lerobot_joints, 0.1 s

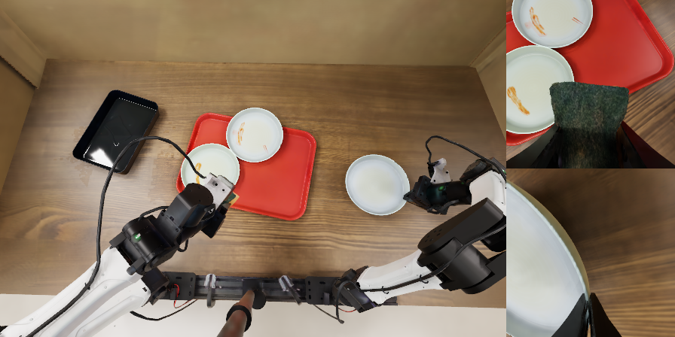R joints -47 110 74 -60 -18 -23, 258 -444 62, 15 29 -94, -40 -86 -33, 3. L joints -43 52 42 -41 -5 -6, 202 78 183, 51 -38 -77, -58 -82 1, 40. Camera 50 -14 874, 33 2 -94, 3 -100 -1
{"right_j1.pos": -46.7, "right_j2.pos": 110.5, "right_j3.pos": 74.3, "right_j4.pos": -60.4, "right_j5.pos": -17.6, "right_j6.pos": -23.0, "right_grip.pos": 3, "left_j1.pos": -43.4, "left_j2.pos": 52.4, "left_j3.pos": 42.4, "left_j4.pos": -40.7, "left_j5.pos": -4.6, "left_j6.pos": -5.6, "left_grip.pos": 43}

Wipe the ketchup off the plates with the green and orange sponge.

{"right_j1.pos": -47.4, "right_j2.pos": 113.1, "right_j3.pos": 72.4, "right_j4.pos": -58.6, "right_j5.pos": -17.6, "right_j6.pos": -23.1, "right_grip.pos": 0, "left_j1.pos": -43.4, "left_j2.pos": 52.4, "left_j3.pos": 42.4, "left_j4.pos": -40.7, "left_j5.pos": -4.6, "left_j6.pos": -5.6, "left_grip.pos": 0}
